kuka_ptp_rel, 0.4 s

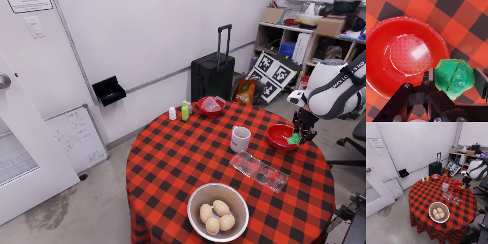R joints -38 30 5 -130 -13 162 -69, 453 -276 111, 1 -3 -100, -74 68 -3, 54. Camera 313 486 719, 59 -50 -63, -67 -74 -4

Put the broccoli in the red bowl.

PTP_REL {A1 0.55, A2 9.29, A3 -0.75, A4 12.64, A5 -0.03, A6 -3.47, A7 0.52}
GRIP(14.5)
